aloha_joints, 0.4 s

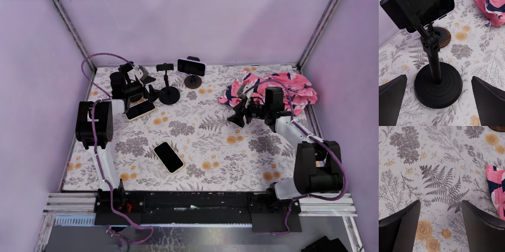R joints 4 83 47 -4 -51 -32, 343 -158 143, 43 81 -39, 88 -47 0, 57. L joints 1 119 68 40 57 10, 511 174 132, 54 -83 -13, -84 -54 -4, 86. Camera -185 -8 955, 50 3 -87, 1 -100 -3
[0.009, 2.076, 1.185, 0.702, 1.003, 0.175, 1.00, 0.071, 1.452, 0.820, -0.061, -0.895, -0.558, 0.66]

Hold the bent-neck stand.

[0.003, 1.921, 1.144, 0.236, 1.093, 0.608, 1.00, 0.200, 1.609, 0.768, 0.493, -0.768, -0.270, 0.65]
